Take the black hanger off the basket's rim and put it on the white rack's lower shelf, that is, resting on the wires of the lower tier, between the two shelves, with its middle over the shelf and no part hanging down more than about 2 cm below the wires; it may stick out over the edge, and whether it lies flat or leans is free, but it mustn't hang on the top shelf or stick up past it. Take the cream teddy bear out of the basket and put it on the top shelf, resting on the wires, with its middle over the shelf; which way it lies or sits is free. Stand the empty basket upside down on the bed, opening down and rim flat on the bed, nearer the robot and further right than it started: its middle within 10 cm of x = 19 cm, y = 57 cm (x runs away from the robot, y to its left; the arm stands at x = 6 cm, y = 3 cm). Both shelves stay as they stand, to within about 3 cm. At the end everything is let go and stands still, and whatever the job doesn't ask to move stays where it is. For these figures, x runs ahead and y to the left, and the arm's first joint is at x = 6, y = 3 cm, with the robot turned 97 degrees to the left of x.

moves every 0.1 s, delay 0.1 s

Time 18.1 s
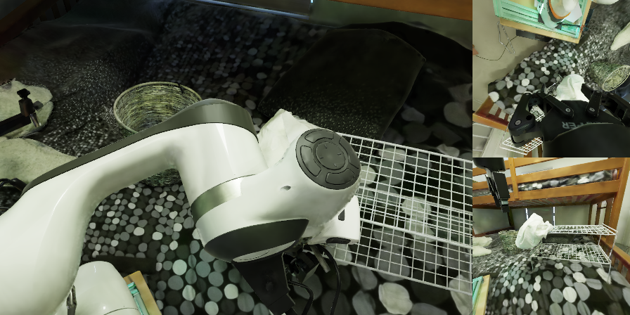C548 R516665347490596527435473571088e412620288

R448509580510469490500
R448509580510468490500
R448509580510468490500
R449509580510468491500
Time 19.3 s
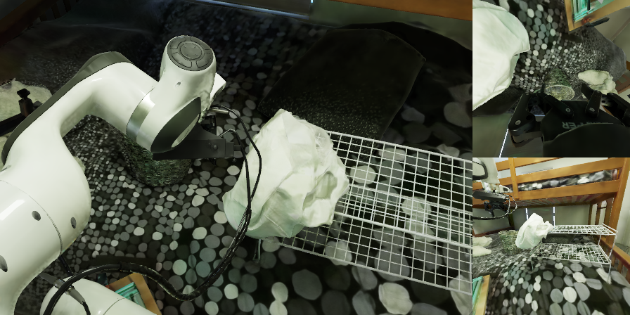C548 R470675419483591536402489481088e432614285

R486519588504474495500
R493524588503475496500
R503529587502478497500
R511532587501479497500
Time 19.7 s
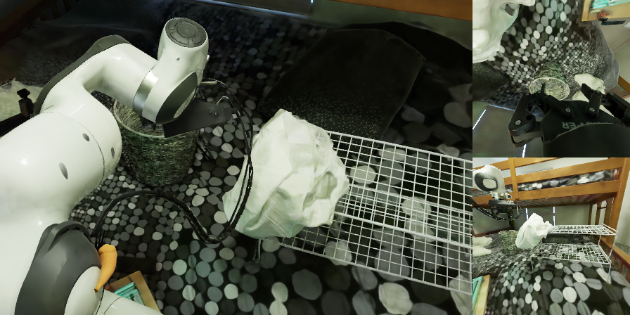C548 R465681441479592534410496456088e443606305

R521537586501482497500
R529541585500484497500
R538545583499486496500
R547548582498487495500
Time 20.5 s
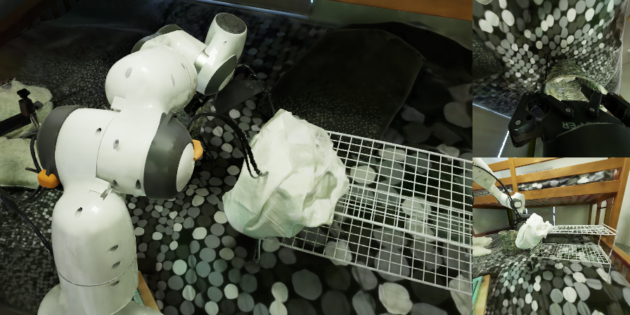C548 R482708482477594526425500434088e463614354

R532525546498492498500
R523514535498494499500
R515503521499495499500
R510496512499496499500
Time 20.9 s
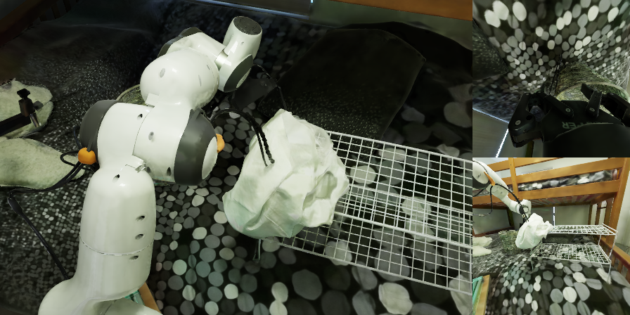C548 R491719495478595523428500431088e469625369

R507494506499497499500
R505493502499497499500
R505495501
R505496500
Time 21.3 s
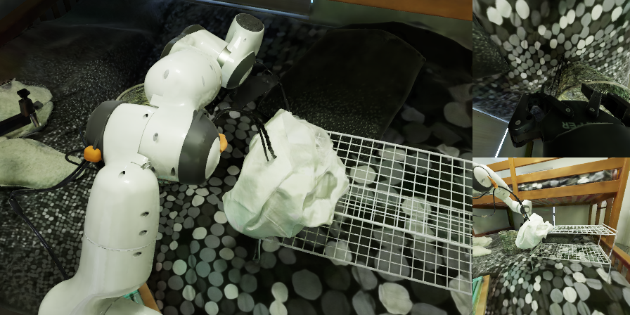C548 R492718497478595522429500430088e470627371

R504498500
R503499500
R502500500
hold
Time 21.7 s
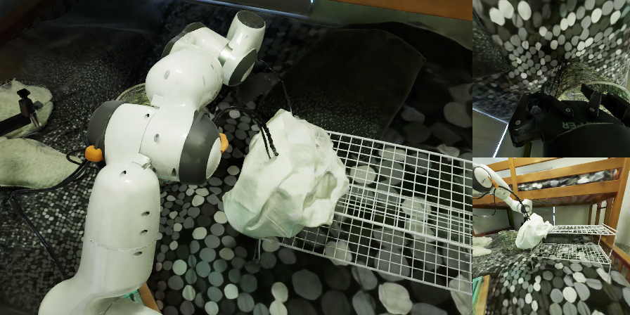C548 R493718497478595521430500429088e471628372

hold
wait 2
R499509499
R498519498501501500500
R497544495502503501500
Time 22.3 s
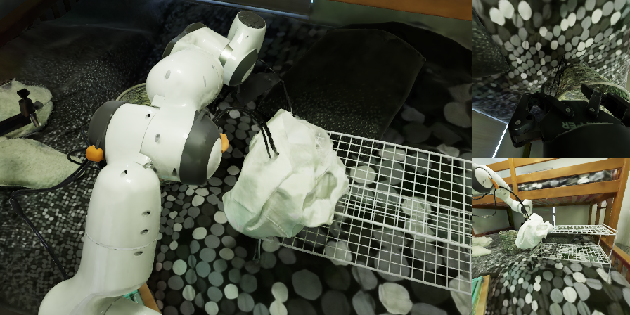C548 R493718497478595521430500428088e471628372

R496566494503504502500
R494584493504505502500
R491593494504505503500
R490594496504504502500
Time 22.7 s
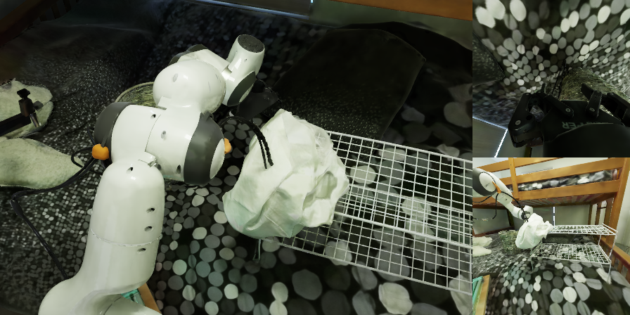C548 R493737495478595521429499430088e472632375

R489592499504504502500
R489580503503503501500
R490570507503503501500
R492551510504502501500
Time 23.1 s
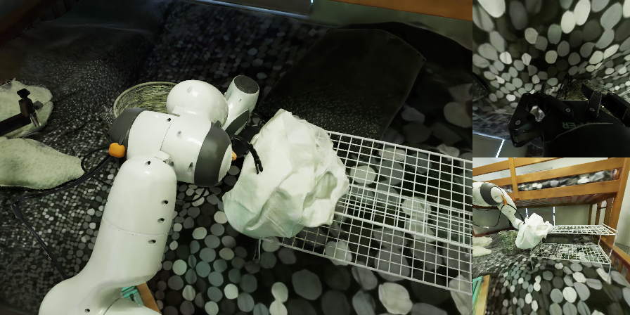C548 R490765493477595522428498431088e475642382

R493537514504502501500
R495522514504502501500
R497513513504502501500
R498505511504502501500
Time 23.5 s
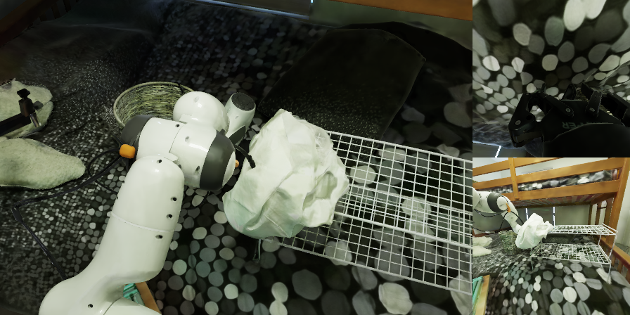C548 R488777494477595521428498431088e476650386

R499501509504502500500
R499499507503503500500
R498499506503503500500
R498499505503503501500
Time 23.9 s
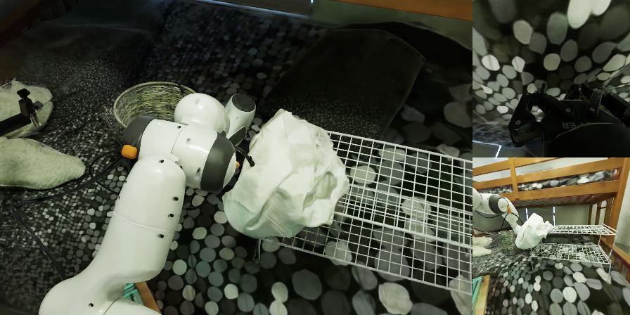C548 R488779496477595522428499431088e476652387

R498499505503503501500
R498500504502502500500
R498500501
hold
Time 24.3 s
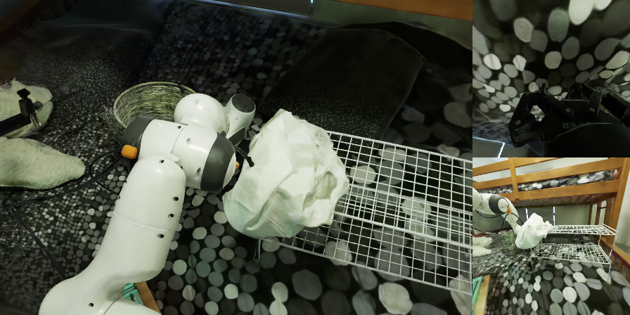C548 R488778497477594525426500432088e476652387

hold
R499500498
R500500497
R500500497
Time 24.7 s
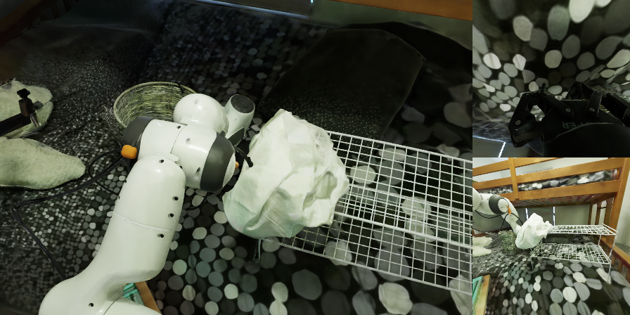C548 R487779497477594525426500433088e476652388

R500499498
R500499498
R500498499
R501498499
R501498499
R501498499
R501498499
R501498499
R501498499
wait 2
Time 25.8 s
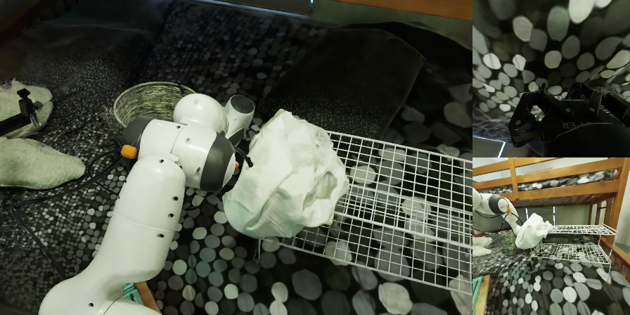C548 R488779497477594525426500432088e476652387

hold
hold
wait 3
R499500500500500500460
R500500500500500501460
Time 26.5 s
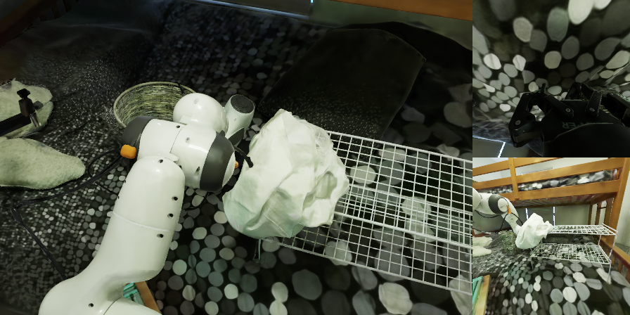C548 R488778497477594525426500432088e476651387

R500500500500500501460
R500499500500500501460
R500499499500500501460
R500499499500500501460
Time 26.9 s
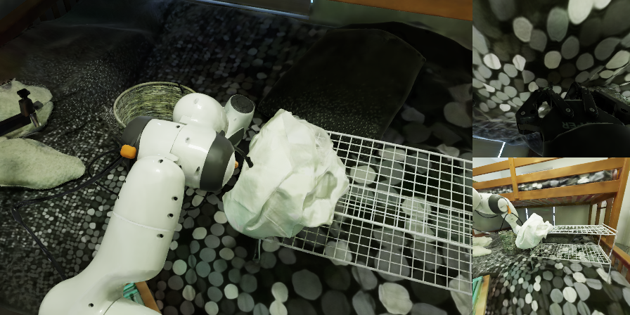C548 R487778497477594525426500432050e476651387

R500499499500500500460
R500499499500500500465
R500499499500500500476
R500499499500500500485
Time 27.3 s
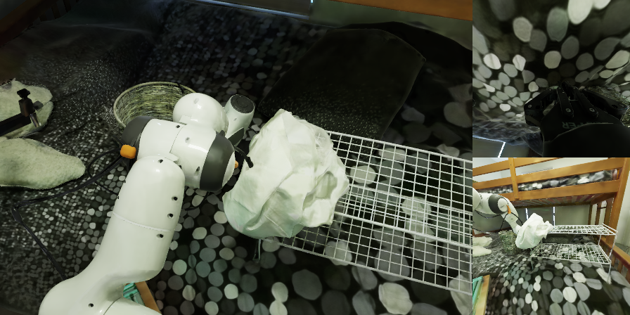C548 R487778497477594525426500432011e476651387

R501493500500500500494
R501488501500500500494
R503469503500501500494
R505453503499502500494
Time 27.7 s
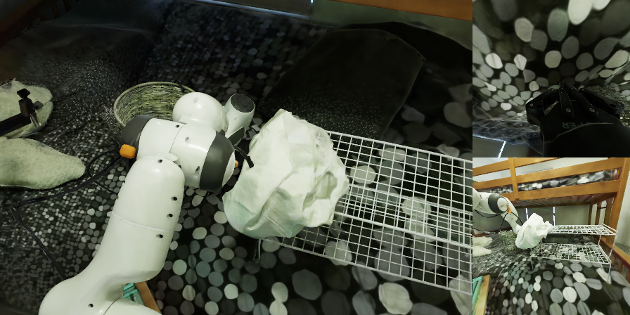C548 R488777497477594526426501432007e476650387

R510432504498509499494
R515418504497517498494
R508409503499523496494
R498406502501525494494
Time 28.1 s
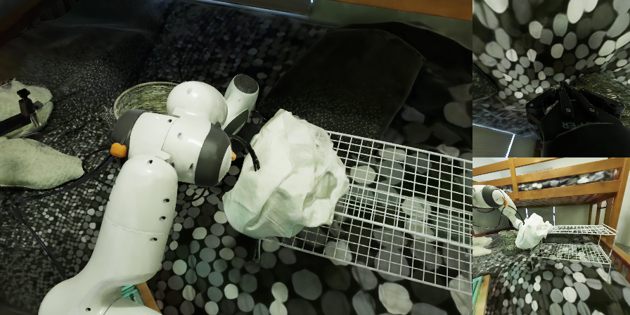C548 R491761500479594528423501436007e474643383

R487410495503525492494
R480414489505525492494
R480423472506523493494
R481430457506521495494
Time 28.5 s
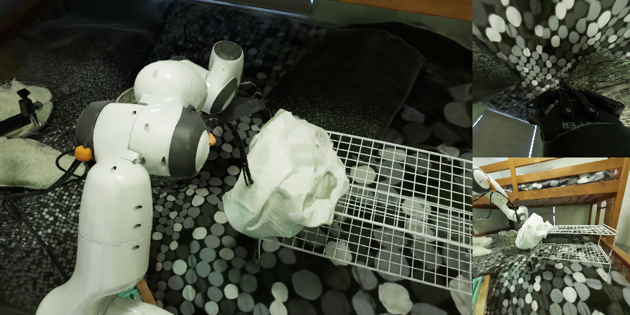C548 R489730501492593535409508458007e464627372

R483439437505519497494
R484444424505517499494
R483447416505516500494
R481447412505515500494
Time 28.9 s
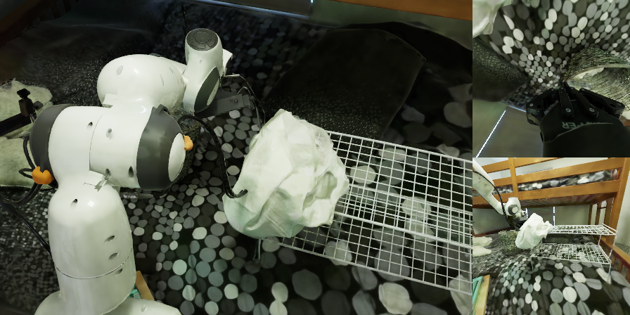C548 R484711486500592539404511475007e458613352

R479446412505514500494
R478445413506514501494
R480446413506515501494
R482446413505515501494
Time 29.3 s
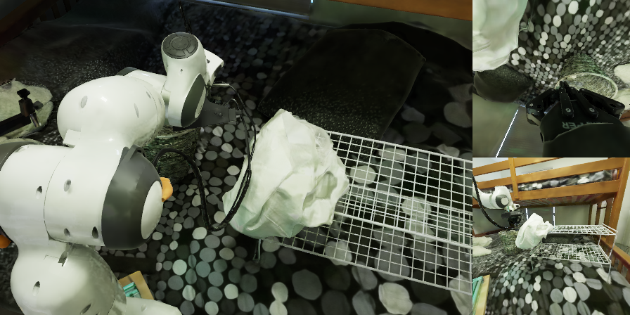C548 R479696462504590543401510488007e454605324

R490448413504517501494
R498449414504519502494
R510452415504522502494
R518455417505525502494
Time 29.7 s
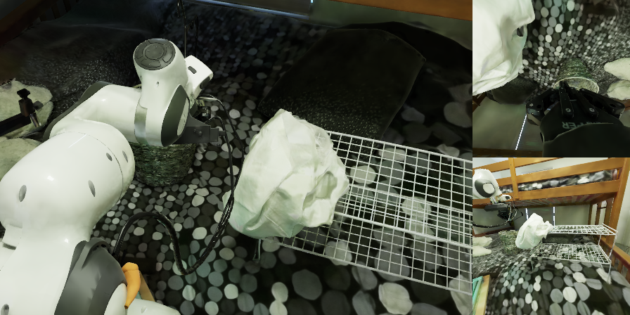C548 R475684440506590544400507500007e449607296

R528459418505528503494
R534462419505530503494
R543465420504533504494
R550467421504535505494
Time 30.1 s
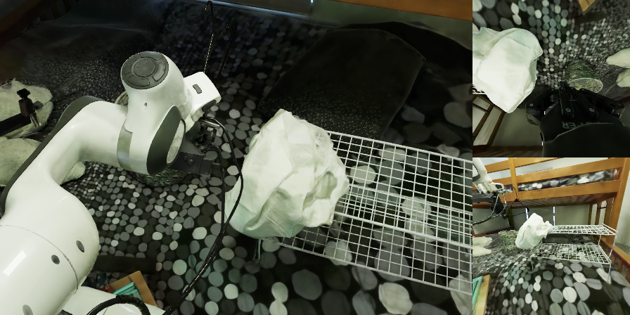C548 R481673413512589544404500527007e436621271

R556469422504537506494
R560470422504538506494
R561470422503539506494
R562470422502539507494
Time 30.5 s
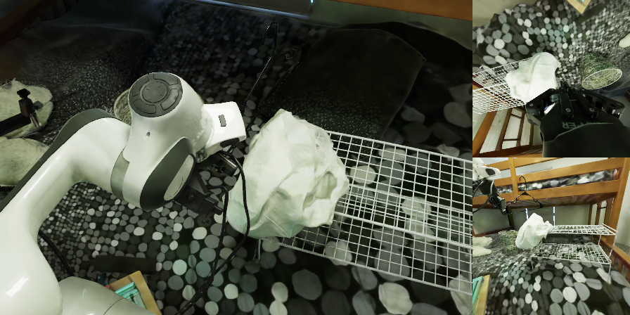C548 R494667392518589542415492553007e423633262

R562470422502539508494
R563470423502539508494
R560478427503536511494
R558486430504534513494
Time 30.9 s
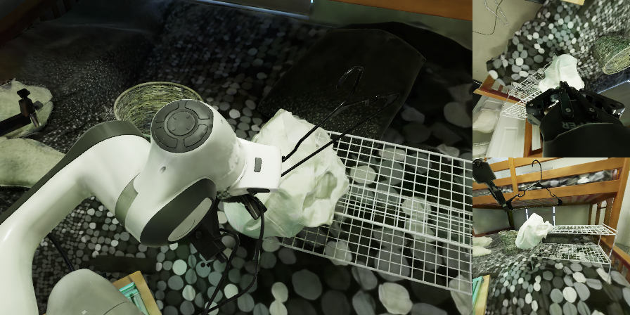C548 R511662367524589538443481580007e409639265

R554499435506531517494
R553510440507528520494
R549524446510524524494
R546535451512521526494
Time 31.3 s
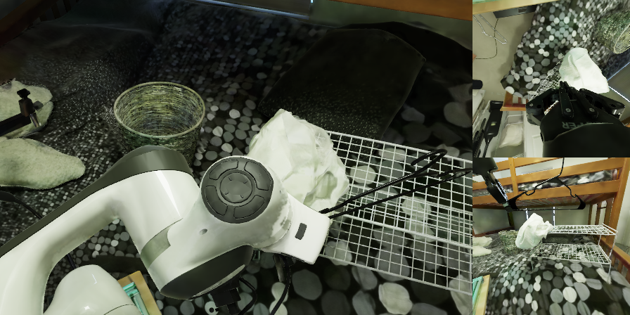C548 R523665348519589541469465589007e406637270

R542542461515517526494
R541546469516515524494
R541547480517510518494
R543549490517508513494
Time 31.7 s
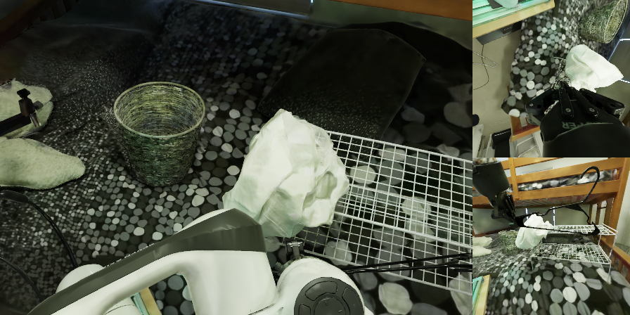C548 R529680338502583556493444583007e412633269

R542552504516504507494
R540555513516502502494
R538556522516499497494
R537557527516498494494
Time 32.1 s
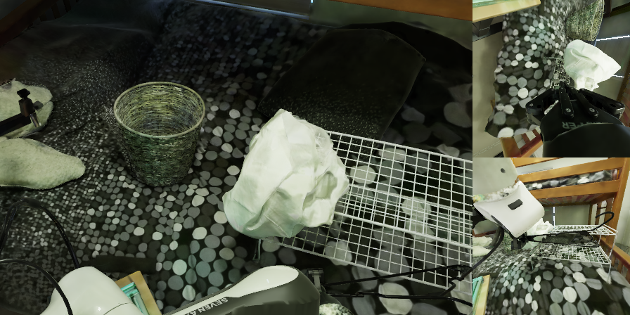C548 R536696342496569573499427569007e425630265

R537555529515497492494
R537554529515496492494
R539550529514495493494
R541548528514494495494
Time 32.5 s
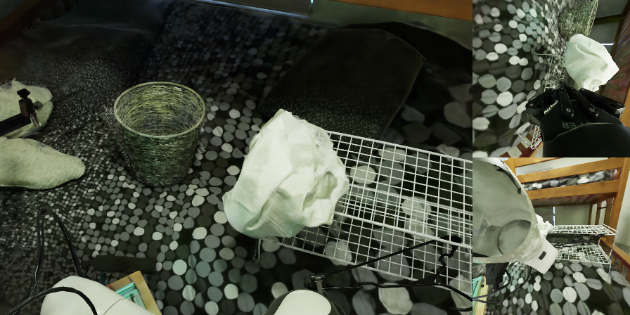C548 R541713354493553585490415552007e443634256

R544541528513492496494
R548537528513491497494
R551533528513491498494
R553532528514490499494
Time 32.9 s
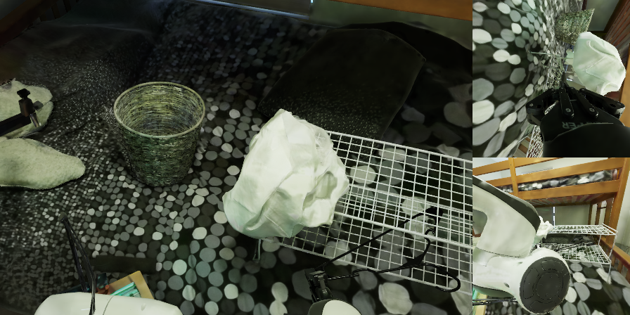C548 R546726366483539590483409537007e468644251

R550531523514490501494
R547530519513490503494
R544528510512492505494
R541527504510494506494
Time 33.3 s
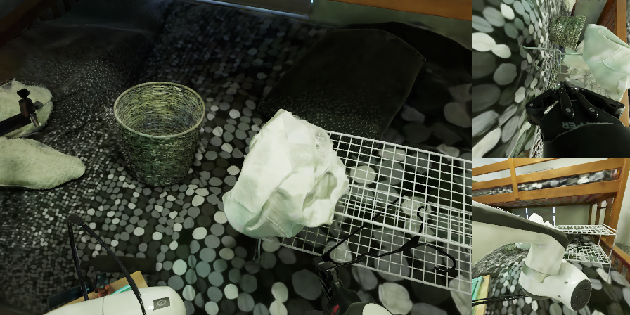C548 R552734377472526592482404522007e488658252

R537524497508496506494
R534522494505497505494
R531518490503498503494
R528515488
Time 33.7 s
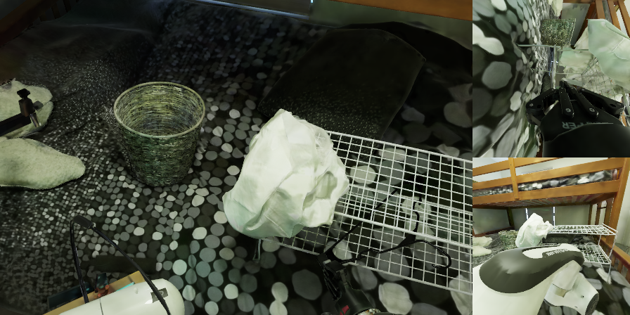C548 R556740383463510593491401507007e500673255

R526511486
R524509484496500498494
R523508483495500497494
R522509482495501497494
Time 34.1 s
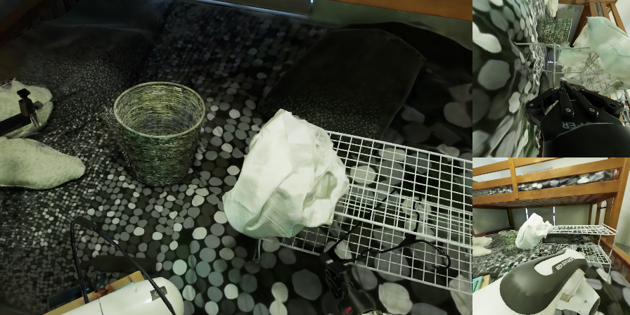C548 R557741384462505592493400503007e502678256

R522509483494501497494
R519507485495501498494
R513505490496500500494
R507503495497500501494
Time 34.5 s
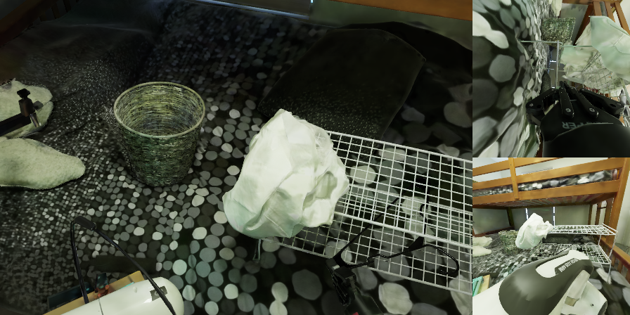C548 R561742381463509593490401505007e502678256

R502502499
hold
R498501501
hold
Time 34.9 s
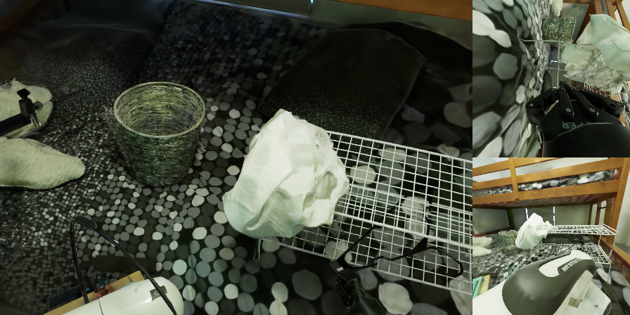C548 R563743380463510592490401507007e503678256

hold
hold
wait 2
R499500498499500500540
R499500498499500500540
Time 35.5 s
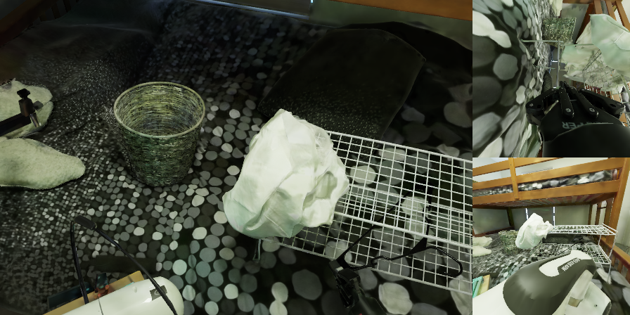C548 R563743380463510592491401507008e503678256

R499500498499500500540
R499499499500500499540
R499498500500500499540
R499498500501500499540
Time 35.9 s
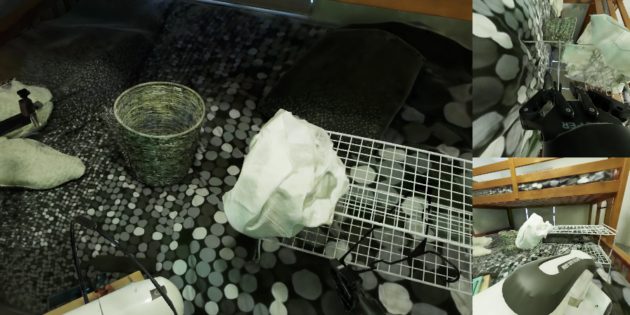C548 R563743380463511592491401508042e503677256

R500498500501500499540
R500498500501500499532
R497498495501500499523
R494498490501500499513
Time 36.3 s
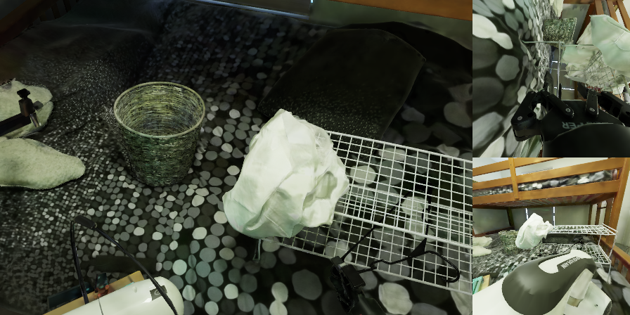C548 R563743380463511592491401508080e503677256

R486499474
R479499460
R470493448499501497500
R464488443496501495500
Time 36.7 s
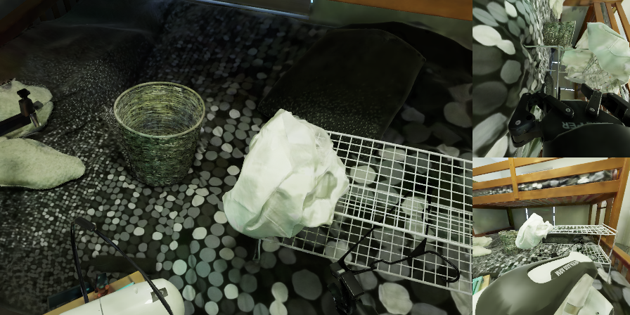C548 R559743374462511592491401509088e498675253

R454472444489502489500
R447458447483502483500
R439450456477500479500
R434453463472499477500
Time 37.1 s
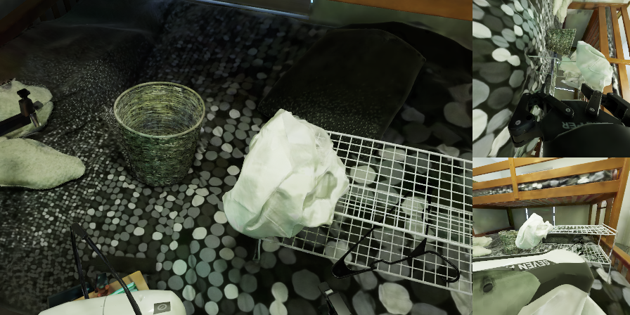C548 R549733357466520592483403515088e479663246

R431462480471495477500
R431469494471492477500
R434474512474488478500
R437472524477484478500
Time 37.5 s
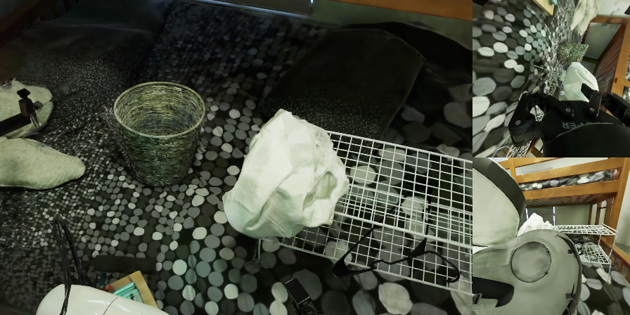C548 R529717351468549581459416535088e449639252

R440468533480482478500
R442462537482480478500
R444457539484480478500
R445452540486480478500
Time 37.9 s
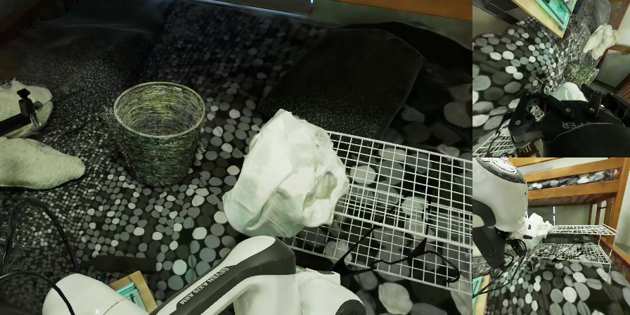C548 R509710362465573559435436541088e435630260

R447454542487482479500
R448455546489484480500
R450460553490487482500
R451463558491488485500
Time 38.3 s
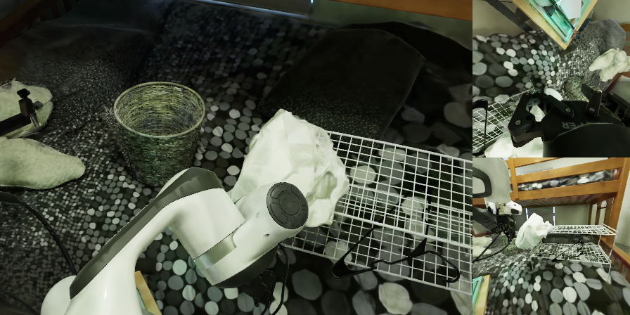C548 R492700374471588537417458536088e433631260

R455467564492492487500
R461470571493494489500
R466477579493498490500
R469483586493500492500
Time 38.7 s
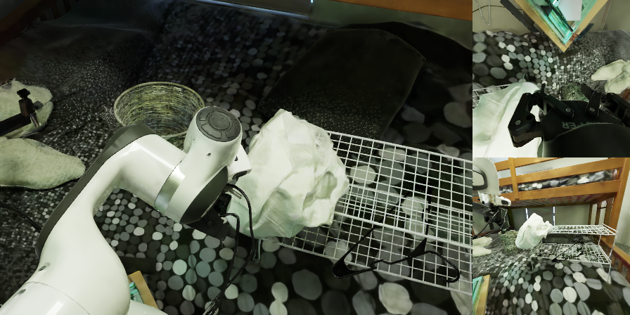C548 R477695390481595524409474531088e440625266

R471490593494503494500
R473494598495506495500
R474499603496508496500
R475501606497510497500
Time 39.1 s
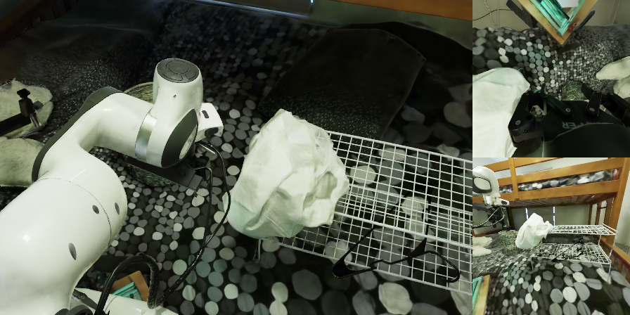C548 R469695408488598516408483534088e445612283

R474502608497511498500
R473502609498512498500
R474502610498512498500
R475501610499512497500
